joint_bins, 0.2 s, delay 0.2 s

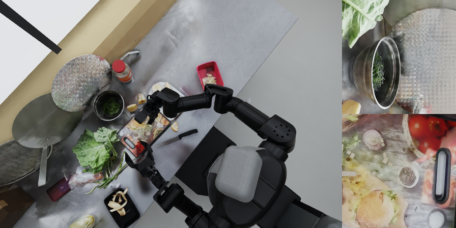R joints -58 -10 58 -76 10 50 72, 520 63 61, 0 46 -89, 100 0 0, 21. L joints 20 7 5 -140 7 40 -7, 483 217 144, 95 -16 -26, -17 -99 0, 92. Camera 341 45 1191, 8 -10 -99, -77 -63 0

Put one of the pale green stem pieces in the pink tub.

126 131 129 136 128 124 128 55 128 128 128 128 128 128 128 255
